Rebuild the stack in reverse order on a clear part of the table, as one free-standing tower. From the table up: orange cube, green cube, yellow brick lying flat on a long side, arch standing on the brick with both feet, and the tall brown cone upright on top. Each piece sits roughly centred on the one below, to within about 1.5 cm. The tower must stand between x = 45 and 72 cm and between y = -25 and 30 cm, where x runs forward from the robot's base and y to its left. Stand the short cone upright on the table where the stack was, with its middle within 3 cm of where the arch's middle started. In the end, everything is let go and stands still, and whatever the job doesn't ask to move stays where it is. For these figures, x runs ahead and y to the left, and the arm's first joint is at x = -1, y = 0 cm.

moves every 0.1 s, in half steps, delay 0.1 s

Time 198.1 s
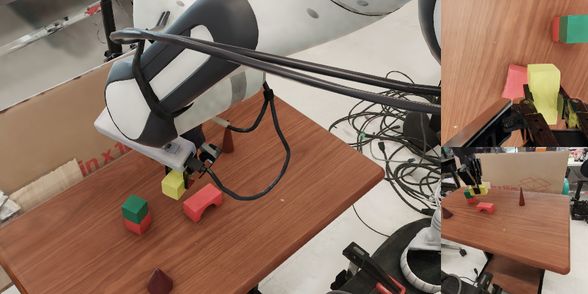C546 R485659389498600500414498551029e550527315

R453474473
R467494481499498494490
R476506490499500494490
R481514494499500494490
R484514495501500493490
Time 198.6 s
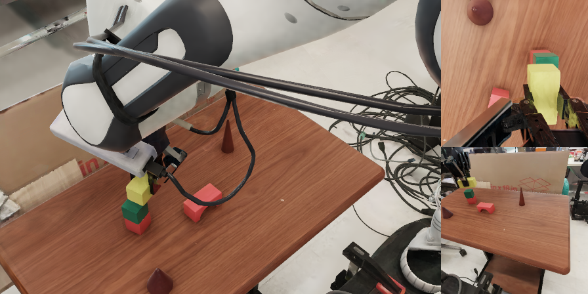C546 R474656383497600500413498549029e548527313

R484512495501500493490
R486506496
R489504497
R490502499
R492502498
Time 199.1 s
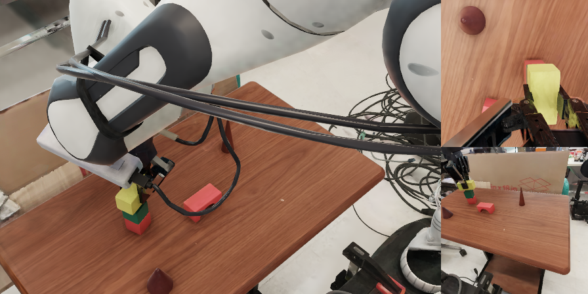C546 R470659382498600499413499549029e545530313

R495500498
hold
R503494501
R505492502
R508492502
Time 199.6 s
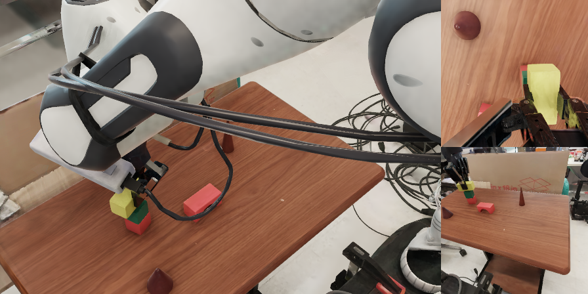C546 R468660381498600500413499549029e543531314

R507492501
R507494501
R504496500
R504496500
R504498500
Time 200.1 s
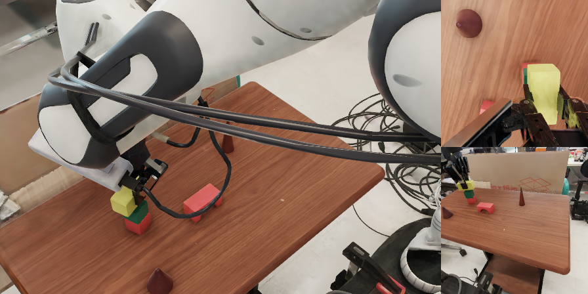C546 R469659382501600500413501549029e543531314

R502498499
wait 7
R502502499
R500506500
R502510499
R500514500
R500516500
R500518500
R500518500500500500518
R500518500501500502518
R500516500501500502518
R500516500501500502511
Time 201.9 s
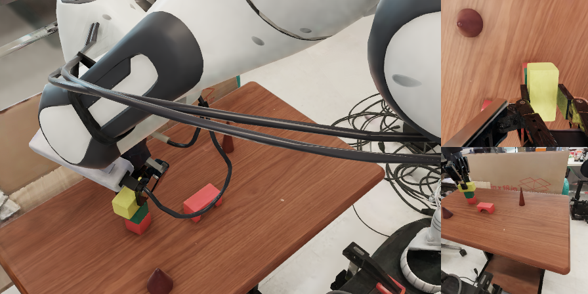C546 R469660382501600500413501549040e543531314

R498514501
R497514504
R496512505
R495508503
R496504502
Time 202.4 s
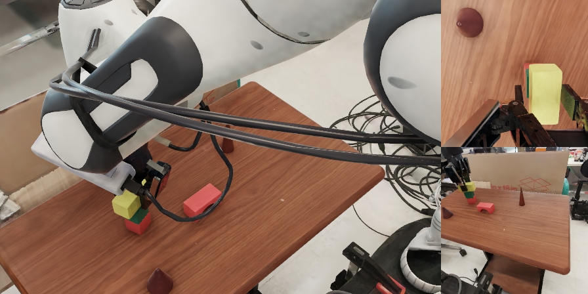C546 R470661382501600500413501549047e543532314

hold
hold
hold
R499474498498500501540
R502450499498502501540
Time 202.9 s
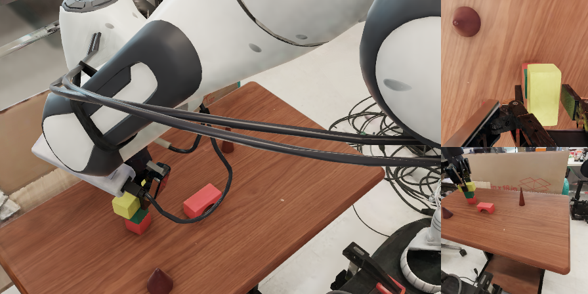C546 R469662382500600501413500549048e543531314

R518418504498508501537
R539392509497516499528
R569408510496522497518
R594434510496522497509
R593464504495520496500
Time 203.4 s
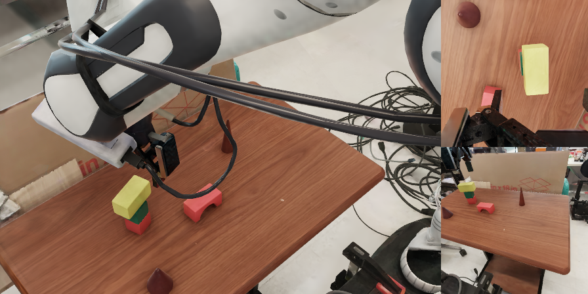C546 R472650386498600502416498555088e548527312

R593504499495520496500
R585532502496520497500
R572542502496518497500
R561556503497518499500
R549562505498520501500
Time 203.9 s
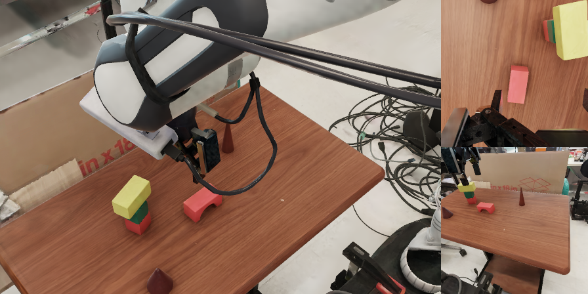C546 R487653388501600500423500564088e553524312

R540564506498518501500
R526550506500514500500
R517546507500512500500
R510538506500510500500
R509536504498508501500
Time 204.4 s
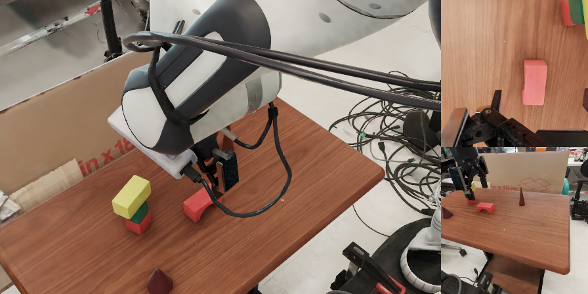C546 R494663389501600500428500570088e551526314

R510534506498506501500
R508530507499506503500
R506526506
R504522503
R503520501498502501500
